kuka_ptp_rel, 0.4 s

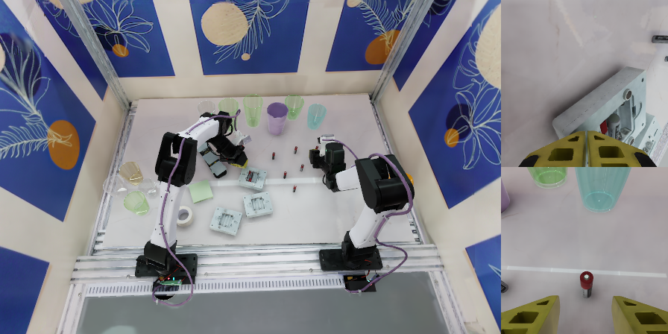R joints 8 100 30 39 4 3, 416 -260 50, 86 5 -51, 5 -100 0, 34. L joints -21 136 106 -64 42 13, 366 42 39, -29 -59 -75, -42 -63 66, 0. Camera -203 24 971, 52 -1 -86, -3 -100 -1

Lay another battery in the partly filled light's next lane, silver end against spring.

R: PTP_REL {A1 -0.17, A2 3.43, A3 1.59, A4 1.76, A5 -0.11, A6 -0.07}
R: GRIP(34.2)
